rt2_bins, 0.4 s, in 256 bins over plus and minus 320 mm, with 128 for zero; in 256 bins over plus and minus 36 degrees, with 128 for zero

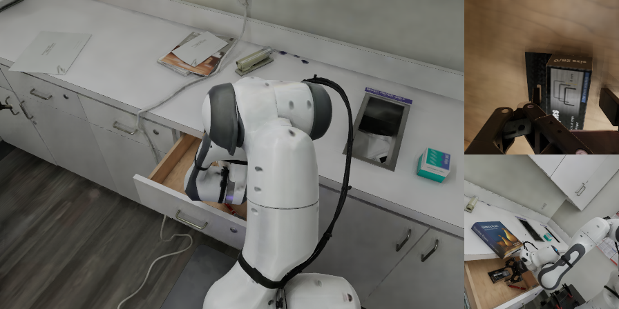R 461 322 -133, 30 24 -92, -95 -5 -32, 66. Camera -200 2 860, 59 27 -76, 42 -91 1

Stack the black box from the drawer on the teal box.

0 128 128 128 127 129 129 192
